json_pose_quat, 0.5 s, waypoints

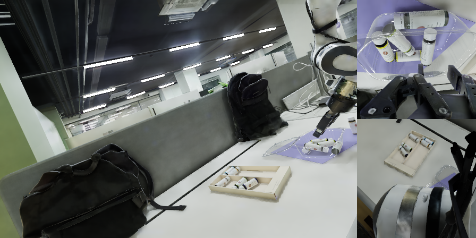R 413 -199 88, 65 16 -75, -9 99 13, 39. Camera 75 582 391, 86 -51 -6, -49 -79 -38
{"arm": {"position": [0.413, -0.199, 0.088], "rotation": [0.348, -0.020, 0.934, 0.078], "gripper": 0.039}}

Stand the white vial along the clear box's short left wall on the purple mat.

{"arm": {"position": [0.425, -0.196, 0.028], "rotation": [0.347, -0.017, 0.935, 0.077], "gripper": 0.038}}
